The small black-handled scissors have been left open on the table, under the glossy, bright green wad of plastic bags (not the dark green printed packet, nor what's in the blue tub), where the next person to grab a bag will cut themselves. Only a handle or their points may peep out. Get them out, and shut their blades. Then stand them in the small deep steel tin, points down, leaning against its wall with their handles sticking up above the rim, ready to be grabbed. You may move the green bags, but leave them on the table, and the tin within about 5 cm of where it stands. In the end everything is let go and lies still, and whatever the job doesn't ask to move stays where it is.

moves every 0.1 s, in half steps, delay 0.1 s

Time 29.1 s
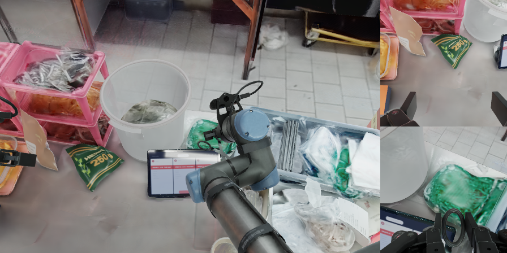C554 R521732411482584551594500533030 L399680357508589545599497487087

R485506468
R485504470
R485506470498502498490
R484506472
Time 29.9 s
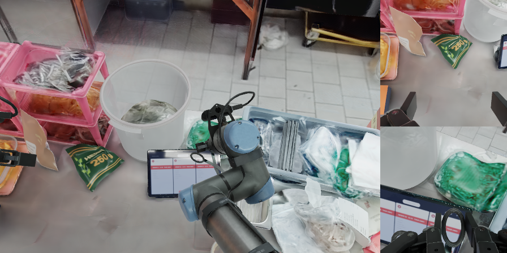C554 R516733400484586549595500531030 L399680357508589545599497487087

R483506470496502499490
R485506470
R485508472496502499490
R483510470
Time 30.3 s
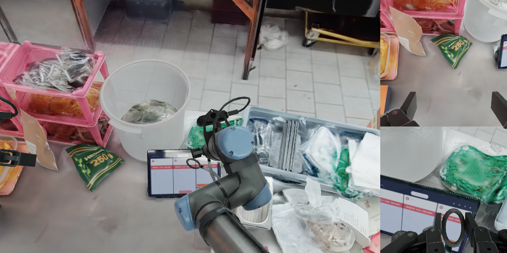C554 R513734395485587547595501530030 L399680357508589545599497487087

R483510470496504499490
R483510470
R483510470496502499490
R483512470496502499490
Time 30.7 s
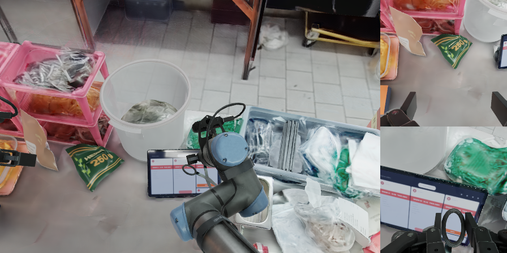C554 R510735390486588546596501529030 L399680357508589545599497487087

R483510470
R485510472498502498490
R485512472498502498490
R486514474495502497490
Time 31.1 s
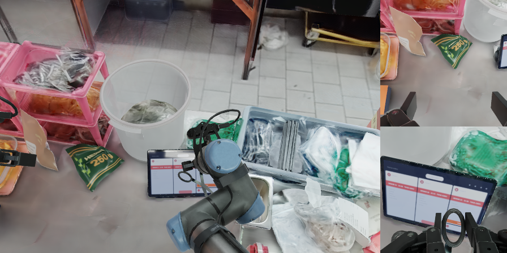C554 R507736385487588545596501527030 L399680357508589545599497487087

R484516472
R484516474496502499490
R484516472
R484516474496504499490
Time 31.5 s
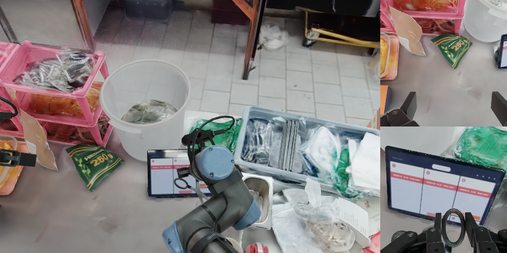C554 R504738380488590543597501526030 L399680357508589545599497487087

R484516472
R484516474
R486518474
R484520478498502498490
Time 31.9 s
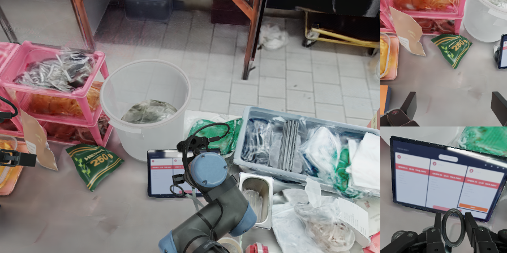C554 R501741376489590542597500525030 L399680357508589545599497487087

R484522478
R484522478
R486526476
R484524478
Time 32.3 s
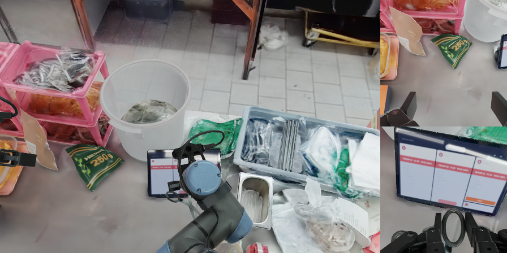C554 R498744372490591541597500524030 L399680357508589545599497487087

R484522478
R484522478498500498490
R487524480
R485526482
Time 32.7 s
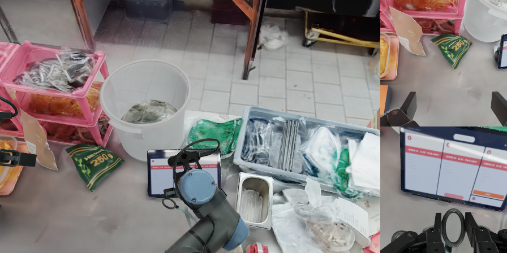C554 R495747368490591541597500524030 L399680357508589545599497487087

R487530482
R485530482
R487530482
R485530482
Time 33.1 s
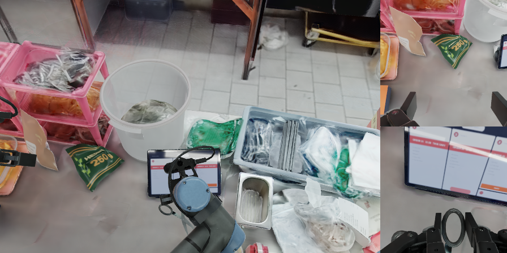C554 R493752365490591540597500524030 L399680357508589545599497487087

R487530482
R487530484
R488530486
R488532486
